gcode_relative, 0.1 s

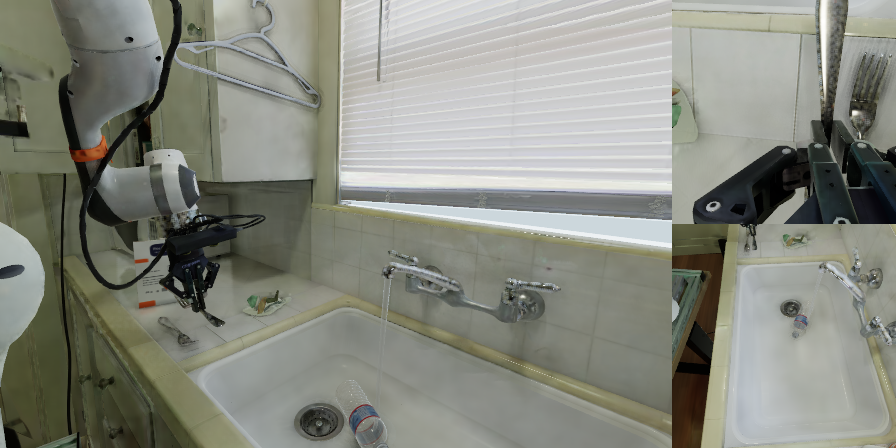R 303 403 246, 13 -8 -99, -97 -21 -11, 8. Camera 130 -351 567, 59 79 -18, 80 -60 1

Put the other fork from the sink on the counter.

G91 G1 X-1.3 Y5.7 Z-3.0 A0.0 B-0.1 C-0.2 S0.0
